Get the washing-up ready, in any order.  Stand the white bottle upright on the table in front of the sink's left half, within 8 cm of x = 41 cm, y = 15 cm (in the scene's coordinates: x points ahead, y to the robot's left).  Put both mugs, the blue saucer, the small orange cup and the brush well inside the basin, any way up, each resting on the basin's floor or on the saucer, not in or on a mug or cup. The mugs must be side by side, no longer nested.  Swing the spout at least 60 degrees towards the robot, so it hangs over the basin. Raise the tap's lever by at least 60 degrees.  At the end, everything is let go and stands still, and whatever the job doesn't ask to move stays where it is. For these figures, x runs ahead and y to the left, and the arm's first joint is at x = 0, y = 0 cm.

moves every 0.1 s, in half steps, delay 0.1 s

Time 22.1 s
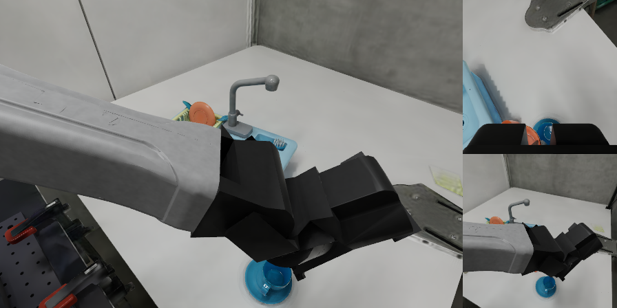C543 R529595298549575545538528412002

R496514499
R496514499
R496514499
R496514501
R496514501
R496512501
R496512499
R496512499
R496512501
R496512501
R496512499
R496512499
R496512501
R496512499
R487512530501492502498
R478514559500486500498
R472512582501478496498
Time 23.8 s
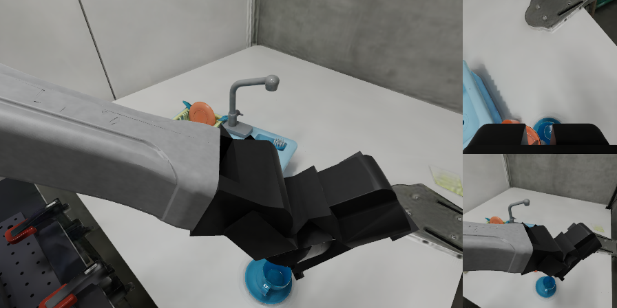C543 R528596298549575545538528412002

R482500568502482493498
R484486563502482489498
R489474563503480484498
R483470572503476484498
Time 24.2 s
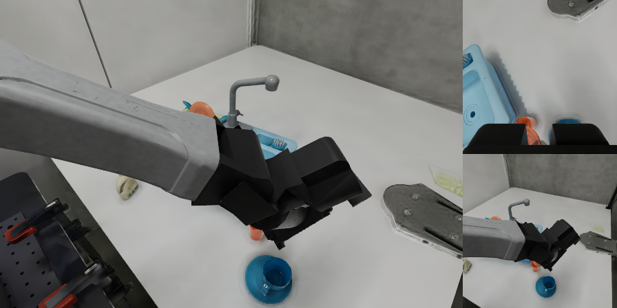C543 R523602312542576549546529416002

R488460562503480484498
R489452570504478482498
R488450572504478482498
R486450581505474479498
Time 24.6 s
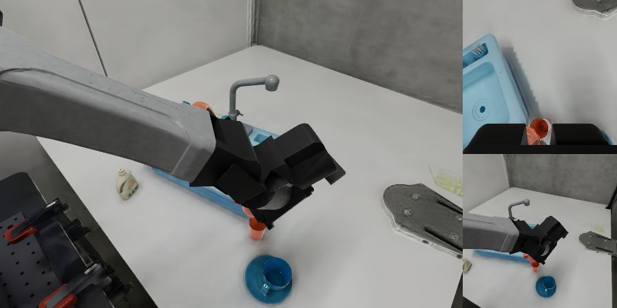C543 R519605322538576553554528421002

R492448567506478481498
R490448567506478481498
R489450570506478481498
R488452579505476479498
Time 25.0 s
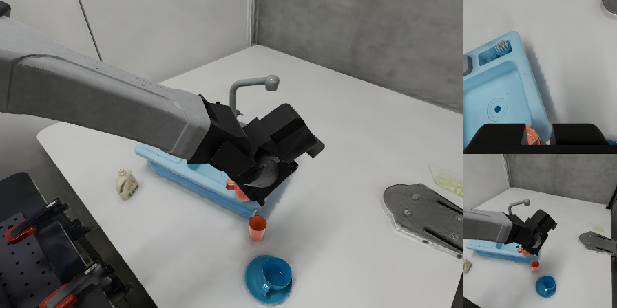C543 R515605334534574558564526428002

R489454565507480483498
R488458568507478483498
R489460570507478483498
R488464579506476481498
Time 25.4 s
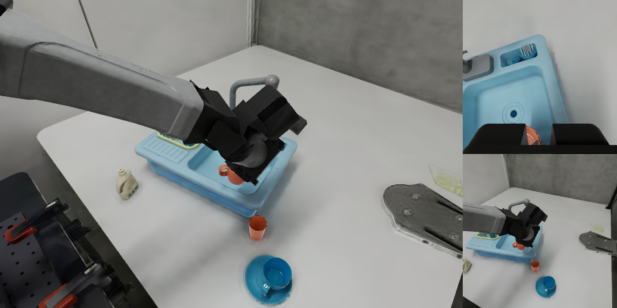C543 R511604346531573562572524435002

R492464567505478483498
R492468573505478485498
R497470575507478485498
R499474585507476483498
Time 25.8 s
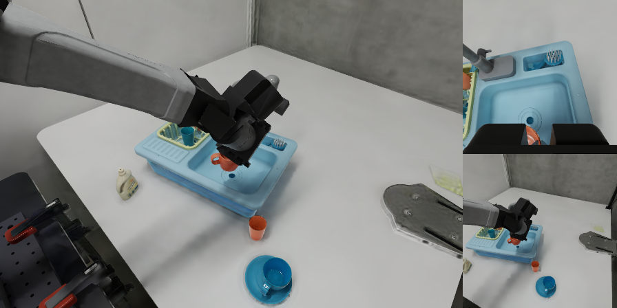C543 R507603356527571565580521444002

R498484571506480487498
R492494573504476488498
R495498576504474488498
R494498585505472485498
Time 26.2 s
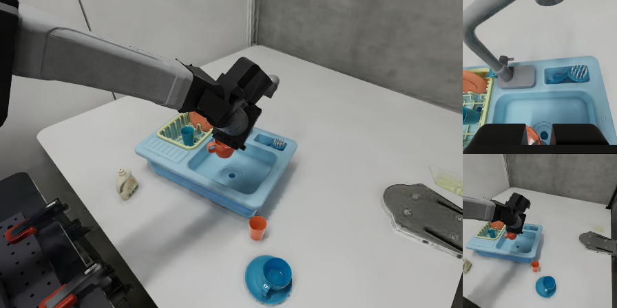C543 R504603366523570568585519452002

R495494570506476487498
R496514561507482489498
R506532553507488491498
R510540547506490492498
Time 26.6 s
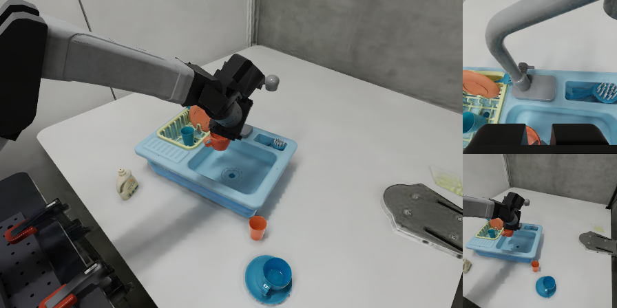C543 R501606378518568571591515462002

R511546536504492494498
R515536529506494492498
R521524524507496491498
R521516518507498491498
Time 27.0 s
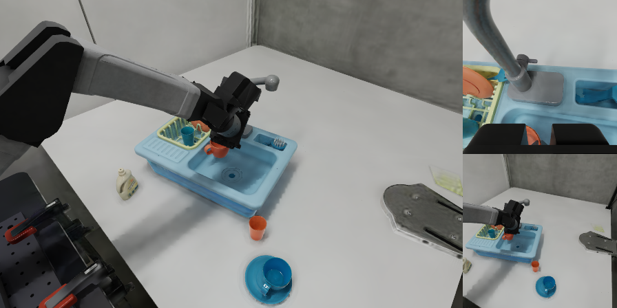C543 R500616382516568571592515465002

R519514517506498492498
R514512514504498494498
R510510511502498495498
R510510509
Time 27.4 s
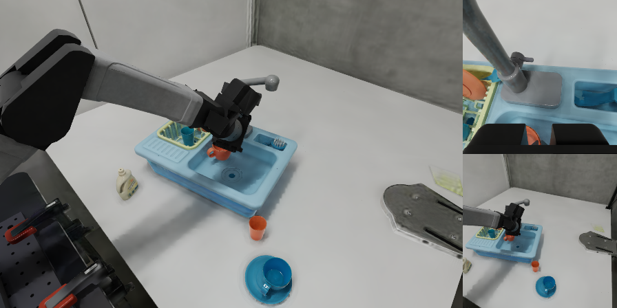C543 R501619383517567572593514465002

R510510509503498497498
R506512506
R506518504500498500498
R506512506
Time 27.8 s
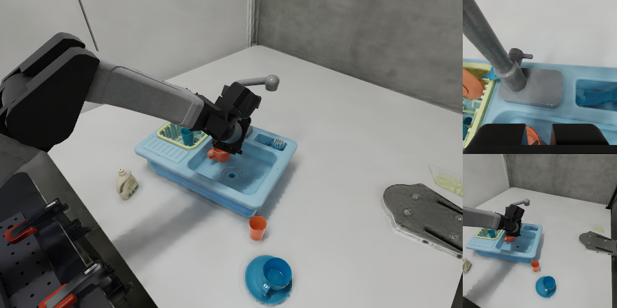C543 R501621383517567572593514465002

R506506506
R509498507
R509500507
R509500507
R509500507
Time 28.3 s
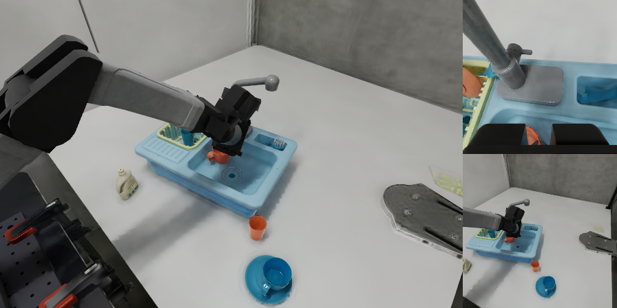C543 R501623383517567572592515465002

R506500506
R504498505
hold
hold
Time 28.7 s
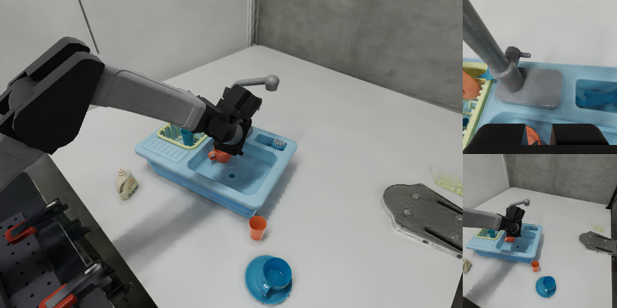C543 R502623384517567572593514465002

hold
hold
R500500500502500499520
R500500500502500499520
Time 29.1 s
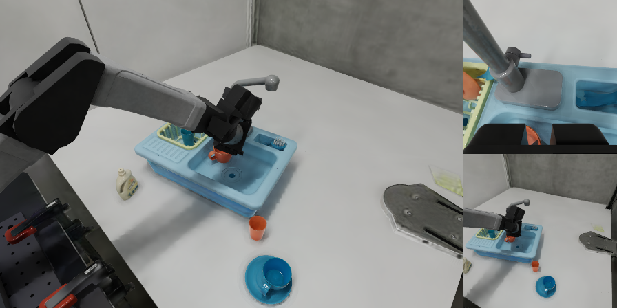C543 R502623384517567573593514466004

R500500500500500500517
hold
hold
hold
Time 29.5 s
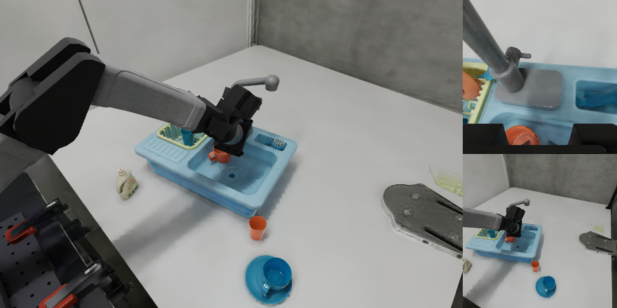C543 R502623384517567573593514466022

hold
R505478502503500497500
R508458506506500494500
R499426479504500494500
R491396452501500497500
R492384431501502497500
R511374424506504492500
R522384414506508492500
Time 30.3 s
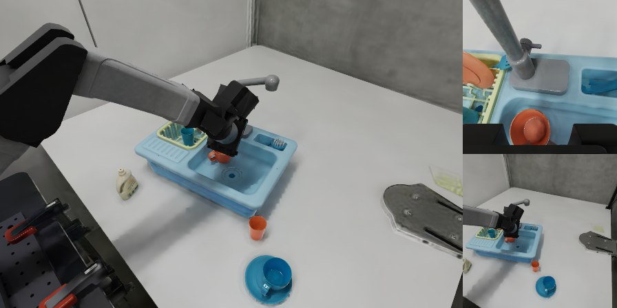C543 R498617378514569571593516467022

R514418433502506495500
R512446432501506497507
R512464426499508498507
R511466411497510499500
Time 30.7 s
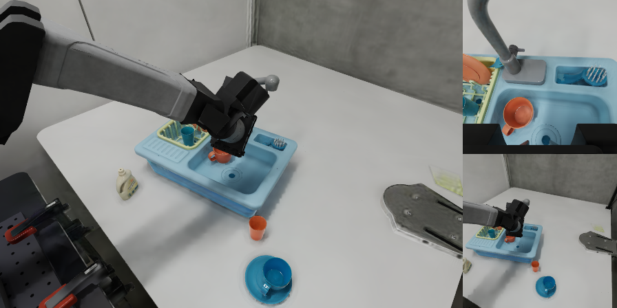C543 R501609368517568571592516463028

R517458428499510496500
R523450426500510494500
R522448424500510494500
R520452412500512494500
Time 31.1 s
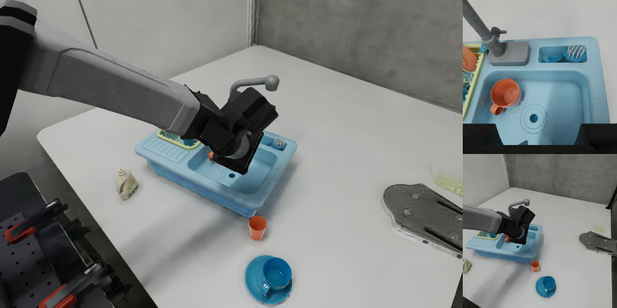C543 R504611356519571568589517458029

R518454430500510494500
R518458426500510494508
R517458424498510494508
R516458414499510496500
